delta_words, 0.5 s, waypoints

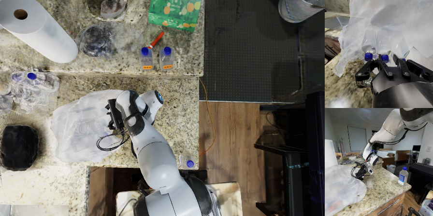R -282 1049 52, -82 50 -29, -32 1 95, 48. Camera 1091, 2 99 11, 100 -2 0

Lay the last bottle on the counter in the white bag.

R right 69 up 36 away 10 tipaway 1 tipright 2 close 1
